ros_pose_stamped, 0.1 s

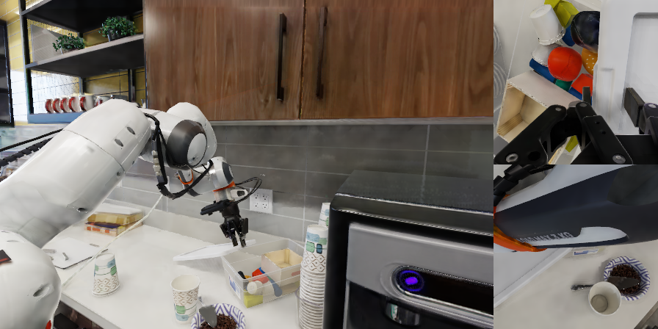R 687 79 144, -6 -40 -92, 10 91 -40, 37. Camera -63 -418 548, 84 53 -11, 53 -85 2
pose: {position: {x: 0.6872, y: 0.0788, z: 0.1443}, orientation: {x: -0.053, y: -0.977, z: 0.205, w: 0.020}}
gripper: {position: 0.0365}

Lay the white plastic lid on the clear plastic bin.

pose: {position: {x: 0.6919, y: 0.0809, z: 0.1451}, orientation: {x: -0.053, y: -0.977, z: 0.205, w: 0.019}}
gripper: {position: 0.0000}
